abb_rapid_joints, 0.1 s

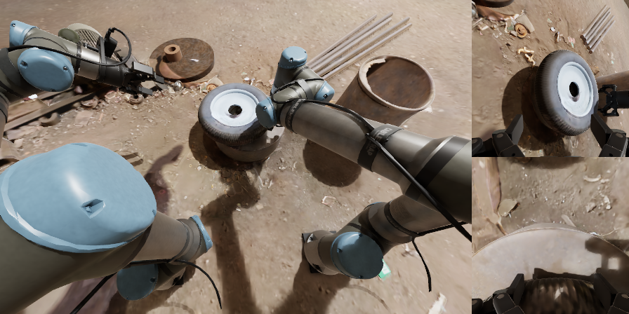R joints -61 -100 -106 -62 90 144, 529 -167 143, -1 0 -100, -90 43 1, 88. L joints -60 -94 -95 -91 46 38, 581 276 327, 27 -67 -69, -16 -74 65, 88. Camera 63 28 772, 44 -2 -90, -7 -100 -1
T_ROB_R: MoveAbsJ [-61.3,-100.5,-106.3,-61.8,90.2,143.7], vmax, fine, tool0;
T_ROB_R: g_MoveTo 87.6;
T_ROB_L: MoveAbsJ [-59.6,-94.2,-94.7,-90.7,46.3,37.7], vmax, fine, tool0;
T_ROB_L: g_MoveTo 87.6;

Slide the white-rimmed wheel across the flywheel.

T_ROB_L: MoveAbsJ [-65.2,-109.4,-88.8,-92.1,37.2,36.2], vmax, fine, tool0;
